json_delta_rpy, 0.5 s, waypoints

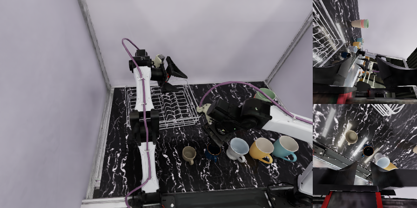R 205 23 202, 32 18 -93, 63 -78 6, 45. L 435 157 322, 16 -94 -31, -6 -32 95, 88. Camera -115 290 836, 64 -3 -77, -5 -100 0

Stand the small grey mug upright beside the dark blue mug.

{"right": {"position": {"x": -31.3, "y": -96.3, "z": 61.7}, "rotation": {"roll": 12.5, "pitch": -11.9, "yaw": -32.6}, "grip": 0.53}, "left": {"position": {"x": 0.0, "y": -0.2, "z": -0.1}, "grip": 0.99}}
